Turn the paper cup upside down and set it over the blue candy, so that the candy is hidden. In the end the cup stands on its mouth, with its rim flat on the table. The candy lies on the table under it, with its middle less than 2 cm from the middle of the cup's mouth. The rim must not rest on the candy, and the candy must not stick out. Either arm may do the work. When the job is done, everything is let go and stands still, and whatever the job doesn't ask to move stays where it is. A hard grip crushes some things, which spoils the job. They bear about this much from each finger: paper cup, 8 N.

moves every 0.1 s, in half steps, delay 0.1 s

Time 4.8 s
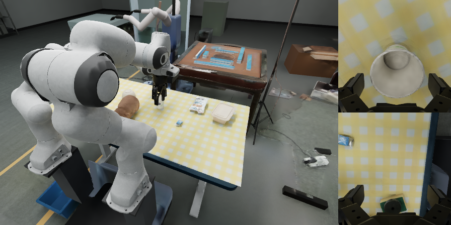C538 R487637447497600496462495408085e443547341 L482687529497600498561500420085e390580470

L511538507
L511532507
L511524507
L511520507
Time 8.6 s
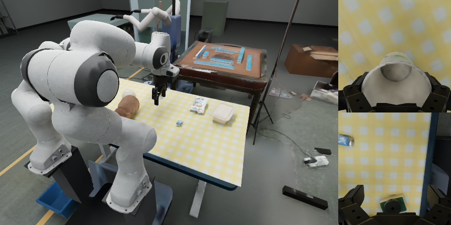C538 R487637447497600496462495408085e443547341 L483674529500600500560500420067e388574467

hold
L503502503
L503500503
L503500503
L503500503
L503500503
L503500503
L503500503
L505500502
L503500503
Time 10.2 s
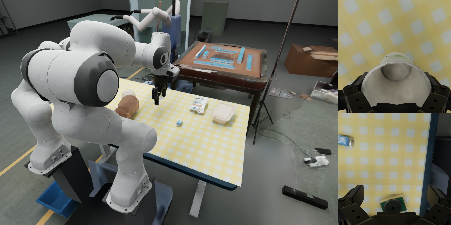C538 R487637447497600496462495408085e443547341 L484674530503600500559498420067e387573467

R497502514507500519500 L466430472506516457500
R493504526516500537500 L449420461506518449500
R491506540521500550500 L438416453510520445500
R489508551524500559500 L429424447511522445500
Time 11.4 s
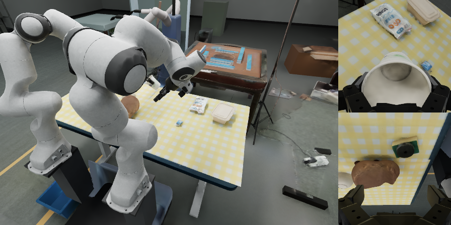C538 R483638460439575524461498408085e460542354 L472647518573568498523473407067e351549457

R484496549525496561500 L467456457509522443500
R488502554526498563500 L466454453508526435500
R489506557526498565500 L466450455506528430500
R488508560526498563500 L468446454504528426500
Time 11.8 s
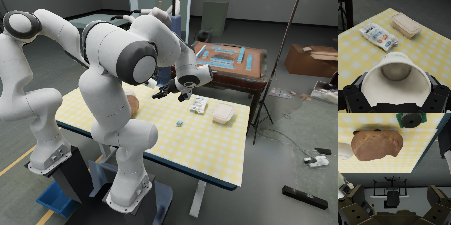C538 R479636466420550533461498408085e466541366 L466644512587550494508475404067e338550459

R489508562526496563500 L469442452506526423500
R487508562527496562500 L469442450505526421500
R485508563527498562500 L468442448505526421500
R481508565527498562500 L464446449503524422500
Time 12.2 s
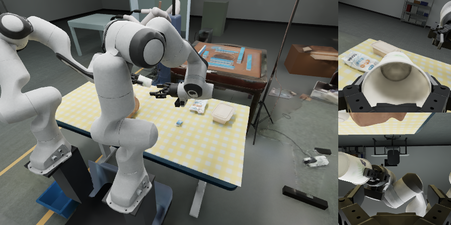C538 R475633473408514538462498408085e472543388 L460639506597520483487480403067e321558468

R480506561527500562500 L460454451504526424500
R477502558527500560500 L462462454502524431500
R473498555525500557500 L464466460501520440500
R472492546523500549500 L471472468501516451500
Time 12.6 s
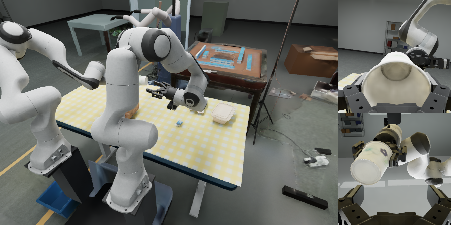C538 R470632482410480538462498408085e475552410 L454634499595489472471490405067e309570475

R472488540520500542500 L478478474500514460500
R478484532516500532500 L483482478501512468500
R481482524513500525500 L487486483499510475500
R487484518511502517500 L491490488499508481500
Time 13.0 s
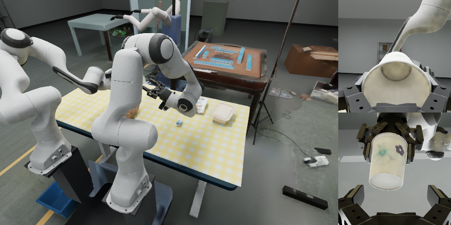C538 R463630487416459535463498407085e477559421 L451631496591473468466497406067e304579480

R490486514509502514500 L495494491501508485500
R495488510508502510500 L496496495500508489500
R496492508505502509500 L499498496499508492500
R502496506505502507500 L499498498499506492500
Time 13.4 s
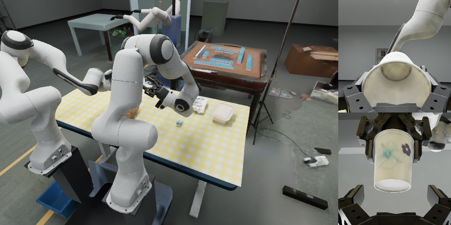C538 R461628489418453533463499407085e477560422 L450630495589469467465499406067e303582481

R504498505505502507500 L499498498500506494500
R505500502502502506500 L501500497500506494500
R507502502502502506500
R507502502
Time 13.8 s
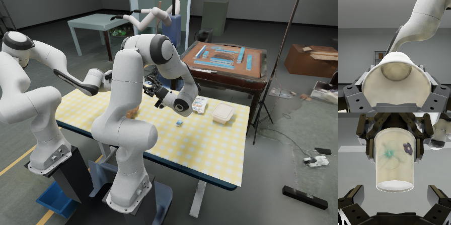C538 R460627490419452533463499407085e476560423 L450630495587467465463500407067e303583482

R507502502
R505502502
R503502501
hold
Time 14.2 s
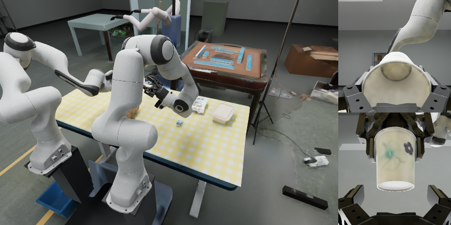C538 R461627490420450534462499407085e477560423 L450630495587465464462501408067e303584483

hold
hold
hold
hold
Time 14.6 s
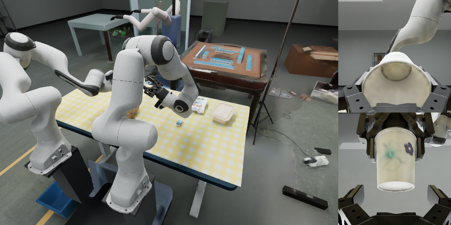C538 R461627490420450533462499407085e477561424 L450630495587465464462500408067e303584483

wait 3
R489494504
R477486508
R464480513500502500500
R457472516
R452470516
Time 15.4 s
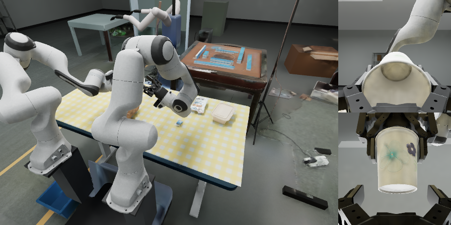C538 R459626491421448533462500407085e477561424 L450630495587465464462500408067e303584483

R452472514
R459474509496504495500
R466478506494504496500
R472482504492504496500
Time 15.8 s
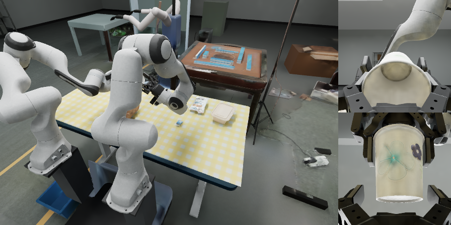C538 R454623494421447531462502407085e474559423 L450630495587466464462500408067e303584483

R475486503492504496500
R479488501492502496500
R481490501492502496500
R483492500490502497500
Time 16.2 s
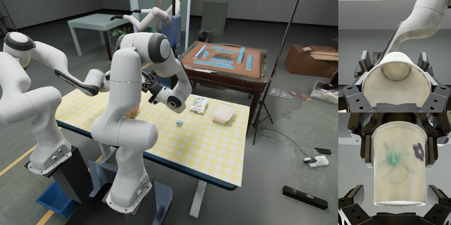C538 R452621494421447531462503408085e473558421 L450630495587466464462500408067e303584483

R485494499490502497500
R487494499490502497467
R487494499492502496467
R487494499492502496471
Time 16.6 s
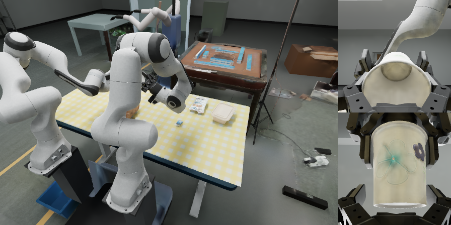C538 R451621494421448531462502408076e473557421 L450630495587466464462500408067e303584483

R489494498495502498481
R493494498495502498490
hold
hold
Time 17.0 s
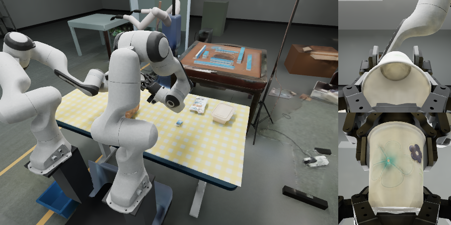C538 R450620494420450533461500408052e472555419 L450630495587466464462500408067e303584483

hold
R503502501
R503504501
R503504501
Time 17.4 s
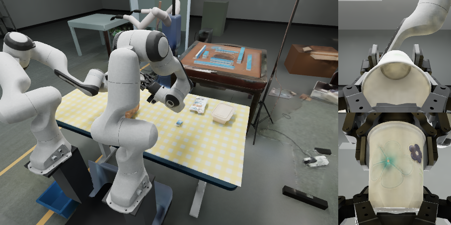C538 R450620494420450534461499408052e472555418 L450630494587466464461500408067e303584483

R503504501
R503504501 L501502502501498502518
R503504501 L501502502501498502518
R503504501 L501502502501498502515
L501502502500498500506
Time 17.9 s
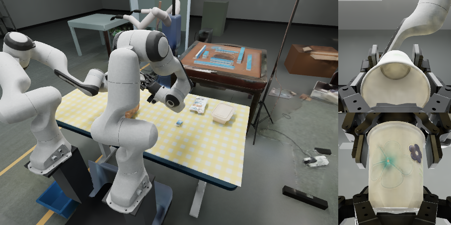C538 R450620494420450534461499408052e472555418 L450630494587466464461500408082e303584483

hold
hold
hold
hold
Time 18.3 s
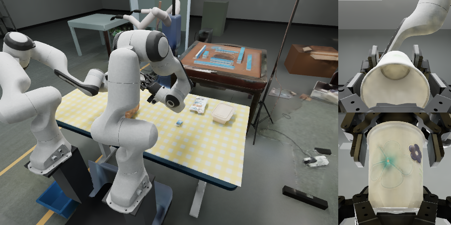C538 R450621494420450535461499408052e472555418 L450630494587466464461500408085e303583483

hold
hold
hold
R513494495 L488504507499500503500
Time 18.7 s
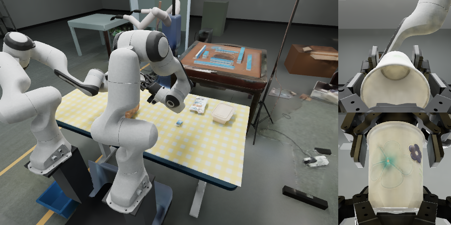C538 R450621494420450535461499408052e472555418 L450630494587466464462500408085e303583482

R527492488501500497500 L474508512
R556498473498500488500 L442516517503500514500
R580506457492498479500 L415524519506502523500
R606522439484498463500 L385528513514504544500
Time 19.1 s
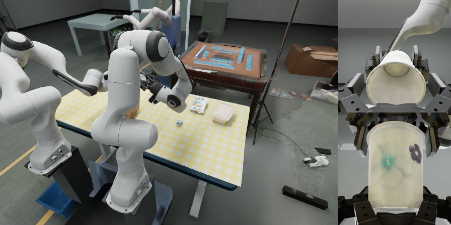C538 R454621493419452535461500408052e473555417 L446631497588468466464500407085e301581479

R620536432479498448500 L365524503520508559500
R619548430473500438500 L362522491525510574500
R612552433471500434500 L367528481525510585500
R602560435471500432500 L381536472523510590500
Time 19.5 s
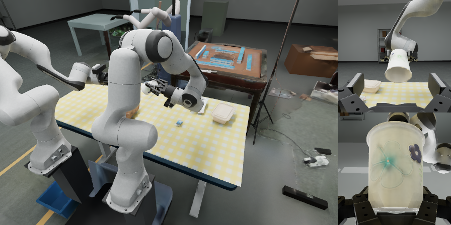C538 R471629484411476538461500408052e477552411 L428631502594491466466502406085e297566461

R564540455480498452500 L416544469514510572500
R562546454480498452500 L417546473511510570500
R567566450476498447500 L414536476514508572500
R583590442473498438500 L402518483520506576500
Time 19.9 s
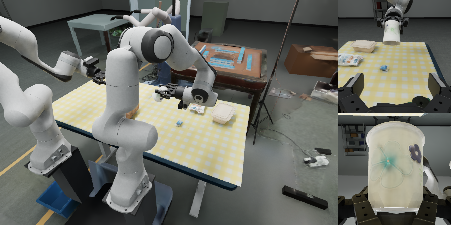C538 R483637477408505539461500408052e477549404 L414636499589529465464500407085e306549436

R590602439473500438500 L397504491524502576500
R591608441476502441500 L396494496525500574500
R582616444478500446500 L400488495527498573500
R574622447480500452500 L404486493529496572500
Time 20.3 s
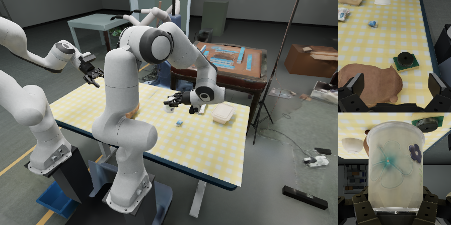C538 R497653470414537536461499408052e477548402 L398639497568565467461494408085e307547420

R559620452485498461500 L405486491532498574500
R547618455487498466500 L404486489532498574500e466528421
R535604461490496474500 L403484487529498572500e461530435
R526588467492496479500 L408482487528498569500
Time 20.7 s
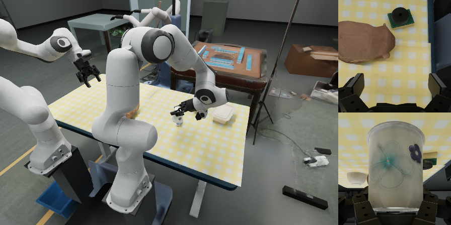C538 R506669466424556533460499408052e478550405 L384639496537590479463494407085e307548408

R519566472494496485500 L419480489523496557500
R515552477498496488500 L430482494521496550500e467524474
R513538482498498490500 L444484497516496539500e459524492
R514530486499498492500 L457484499515496529500
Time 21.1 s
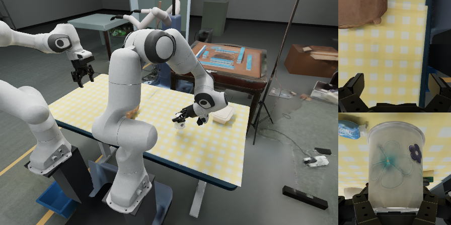C538 R508679463427561530461498408052e480552410 L374639494509599489464493407085e304550402

R513524489501500491500 L475484501510496515500
R512520491502500493500 L482486503507496508500e447528518
R510516492502500493500 L486486503506498504500e451526518
R508512493 L491486503
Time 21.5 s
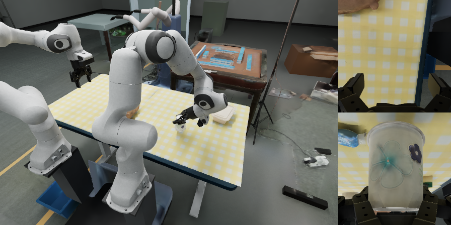C538 R509681462428563529462498408052e480553411 L371638494501600492465493407085e301552402

R509510495 L492484503
R509508495 L491486503
R508508493 L491488503
R506506493 L495490504
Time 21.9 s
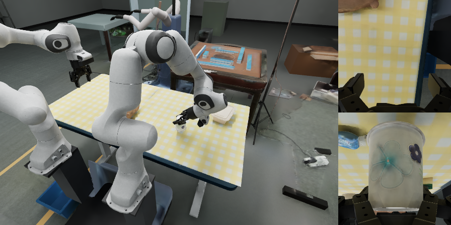C538 R509682462428564528462499408052e480553411 L370638494501600494465494406085e297554404

R502504493 L497494503
R500502494 L499496503
R497500497
R497498499
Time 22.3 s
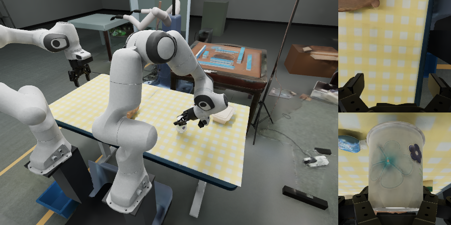C538 R510683461429565529462500408052e480553411 L369637494501600494466495406085e295555404

R496496501
R498496501
R498496501
R498496501
R498496501
R498496501
R498496501
R500496500
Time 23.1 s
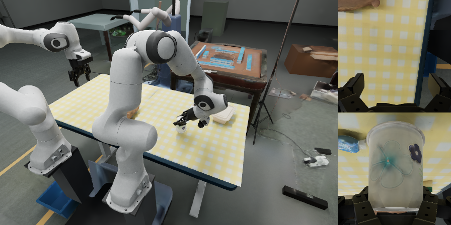C538 R510683461429564529462500408052e480553411 L369637494500600494466495406085e295555404

hold
hold
hold
hold
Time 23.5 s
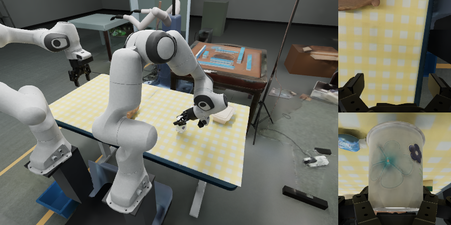C538 R510683461429564529462500408052e480553411 L369637494500600494466495406085e296555404

hold
R500500517
R499500537499500503500
R500500564500500504500
R502502585500500506500
R507506589500500506500
R508512585498498507500
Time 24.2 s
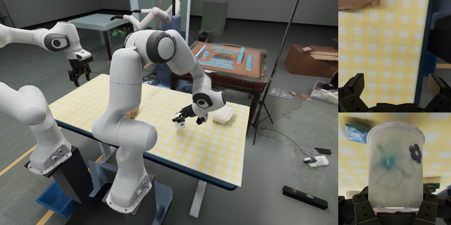C538 R508681469429563531461502408052e480554412 L369637494500600494466495406085e296555404

R509516569496498508500
R509516559496498508500
R509518546497498510500
R508518538497498510500
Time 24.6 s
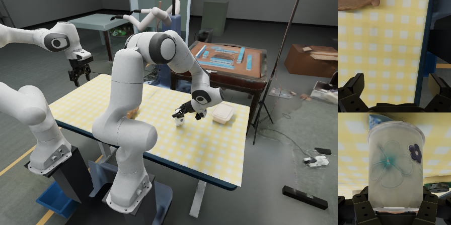C538 R508682478429563531461502408052e480556416 L369637494500600494466495406085e296555404

R509520531497498510500
R508522527496500508500
R506522523496500508500
R506522521496498508500
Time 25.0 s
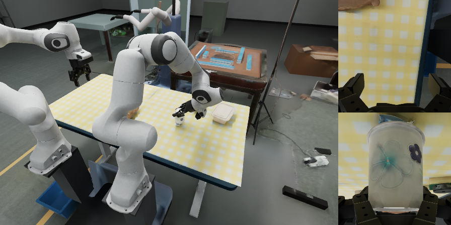C538 R509683482428562532461502408052e481558419 L369637494500600494466495406085e296555404

R504522518496498508500
R506520515498498507500
R504522511498498507500
R504522511498498507500
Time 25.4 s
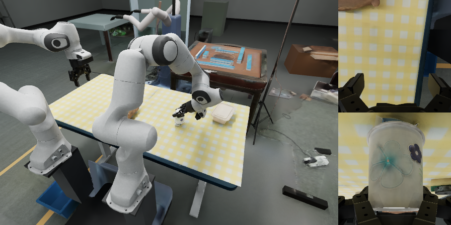C538 R509685483428562531461501408052e482560420 L369637494500600494466495406085e296555404

R503524509498498507500
R504528511498498507500
R503530509500498506500
R503532509500496504500
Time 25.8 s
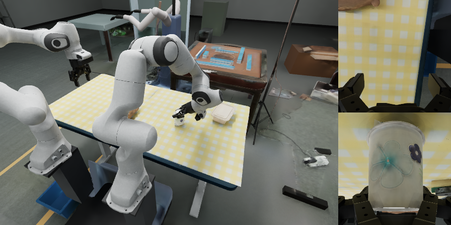C538 R509687483428562531460500408052e482561421 L369637494500600494466495406085e296555404

R503532508
R503532508
R503528508
R503528508
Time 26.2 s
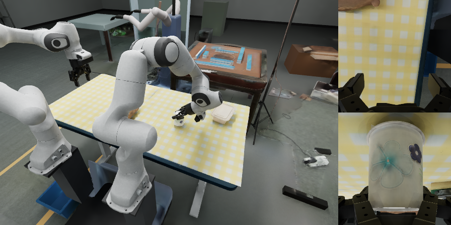C538 R508689482428562531461499408052e483562422 L369637494500600494466495406085e296555404

R505528507
R505526507
R505526507
R505522509
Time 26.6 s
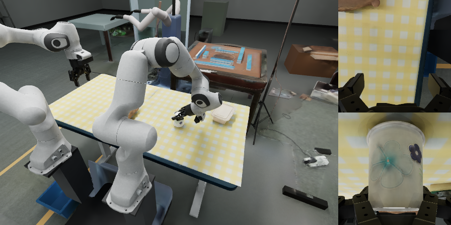C538 R508691482427561531461499408052e483563423 L369636494500600494466495406085e296555404

R505520509
R506518511
R508518510
R508518510
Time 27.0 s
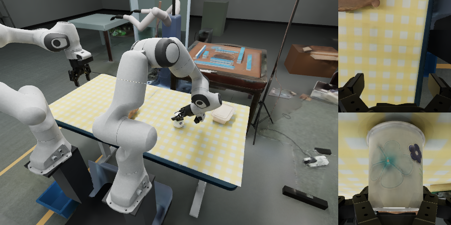C538 R508691482427561531461499408052e484564424 L369636494500600494466495406085e296555404

R505516509
R504512505
R501504504
hold
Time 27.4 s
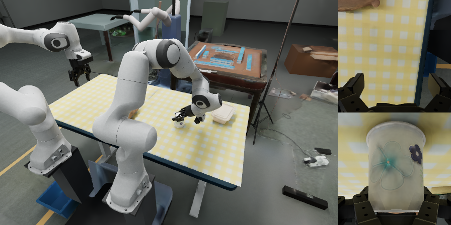C538 R508693483427561530462500408052e484565425 L369636494500600494466495406085e296555404

hold
hold
hold
hold
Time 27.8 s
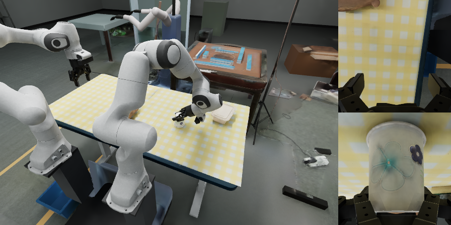C538 R508693483426560530462500407052e485566426 L369636494500600494466495406085e296555404

R499502498500500500526
R499502498500500500526
R499502498500502500523
R499498498500502500513
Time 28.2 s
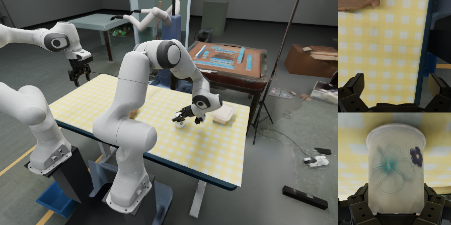C538 R509694483426560530462500407069e485566426 L369636494500600494466495406085e296555404

hold
hold
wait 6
R509488495
R517480489
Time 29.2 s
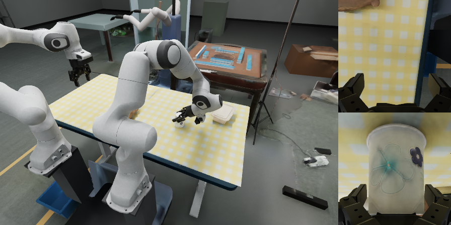C538 R509694483426560530462500408078e485566426 L369637494500600494466495406085e296555404

R536458482
R551438477
R556416473
R557402475
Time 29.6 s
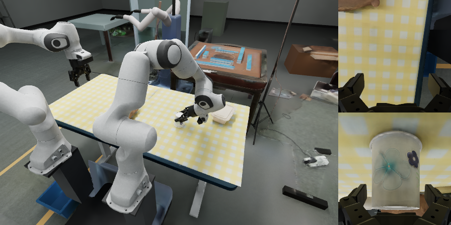C538 R514691481427561532460501408078e486565424 L369637494500600494466495406085e296555404

R544406480
R532414484496496501500
R517434487494494502500
R508448488494494502500
